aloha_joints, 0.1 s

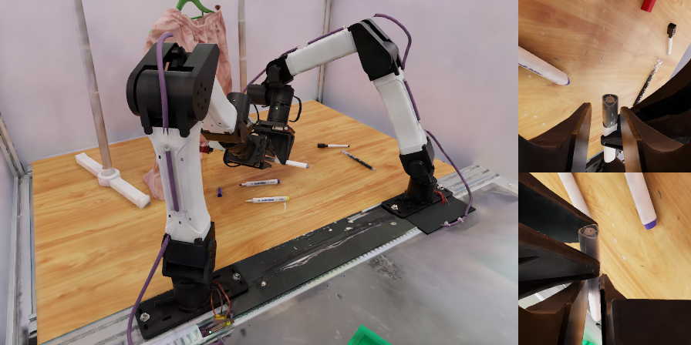R joints 31 120 94 -69 -36 -9, 245 -46 81, -37 47 -80, 49 -63 -60, 12. L joints -42 92 44 5 7 -83, 266 -13 79, 46 -59 -67, 40 -53 75, 26. Camera -422 409 532, 74 -43 -52, -50 -86 0
[-0.741, 1.598, 0.773, 0.094, 0.119, -1.444, 0.30, 0.543, 2.086, 1.633, -1.202, -0.624, -0.149, 0.14]

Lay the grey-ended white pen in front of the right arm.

[-0.723, 1.516, 0.756, 0.029, 0.134, -1.429, 0.31, 0.541, 2.085, 1.628, -1.204, -0.622, -0.150, 0.00]
